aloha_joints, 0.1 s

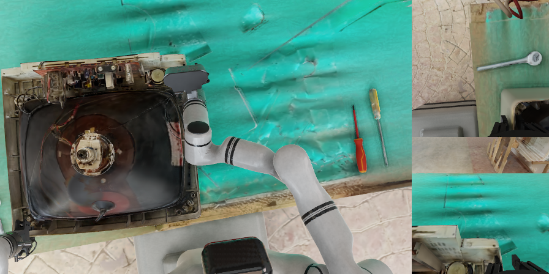R joints 88 115 -149 -45 -139 -63 263, 529 -11 118, 64 -9 -76, -5 -100 7, 23. L joints 9 -85 65 97 125 107 -251, 164 462 100, 4 -5 -100, 100 -7 4, 20. Camera 253 97 1449, 7 -9 -99, -15 -99 8
[0.154, -1.476, 1.142, 1.698, 2.182, 1.866, -4.372, 0.32, 1.537, 2.000, -2.593, -0.779, -2.428, -1.092, 4.596, 0.38]

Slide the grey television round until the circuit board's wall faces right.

[0.123, -1.492, 1.136, 1.687, 2.186, 1.796, -4.362, 0.28, 1.528, 2.000, -2.601, -0.751, -2.419, -1.139, 4.590, 0.28]
